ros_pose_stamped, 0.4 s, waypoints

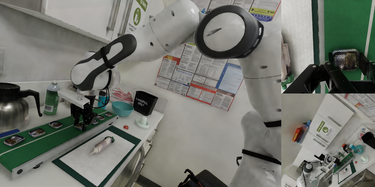R 601 283 59, 1 -1 -100, 89 45 0, 46. Camera 35 532 432, 69 -69 -23, -63 -72 29
pose: {position: {x: 0.6008, y: 0.2833, z: 0.0588}, orientation: {x: 0.526, y: 0.851, z: -0.001, w: 0.005}}
gripper: {position: 0.0463}

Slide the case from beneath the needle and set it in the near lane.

pose: {position: {x: 0.6026, y: 0.2860, z: 0.0760}, orientation: {x: 0.521, y: 0.854, z: -0.001, w: 0.000}}
gripper: {position: 0.0628}
